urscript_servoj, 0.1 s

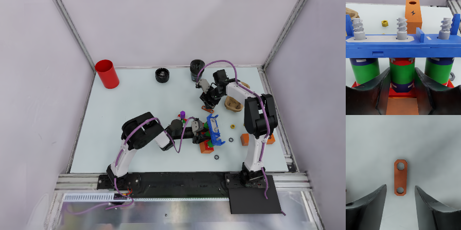R joints 14 116 84 -36 -20 -41, 421 -161 59, 26 42 -87, 86 -51 1, 46. L joints -54 125 45 76 31 2, 225 -138 77, 10 -99 -4, -99 -10 0, 36. Camera -183 30 969, 51 1 -86, 0 -100 -2
servoj([0.2406, 2.0306, 1.4734, -0.6284, -0.3541, -0.7168]) # right
rq_move(121) # right
servoj([-0.9399, 2.1739, 0.7835, 1.3266, 0.5391, 0.0286]) # left
rq_move(151) # left

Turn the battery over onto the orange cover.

servoj([-0.9318, 2.1614, 0.7367, 1.3501, 0.5734, 0.0370]) # left
rq_move(197) # left
